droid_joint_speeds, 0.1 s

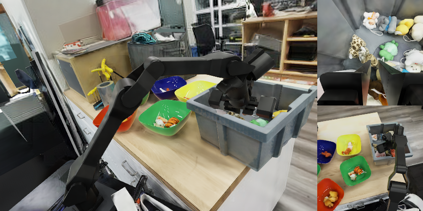R joints -44 135 120 -50 -20 -31, 442 -342 98, 52 -3 -86, -14 -99 -5, 14. Camera -116 -421 465, 71 53 -47, 49 -84 -21

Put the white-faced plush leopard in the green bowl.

[-0.02, 0.07, 0.11, -0.07, -0.03, 0.51, 0.84]
